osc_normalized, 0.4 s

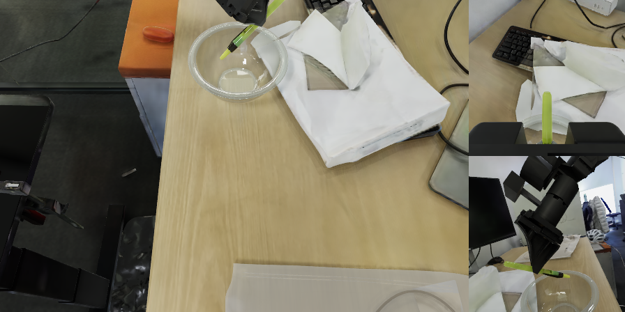R 523 213 146, 65 35 -68, 47 -88 -1, 9. Camera 451 -234 542, 4 45 -89, 100 -7 0

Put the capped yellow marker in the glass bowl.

[0.002, -0.002, -0.189, 0.003, -0.008, 0.000, 1.00]
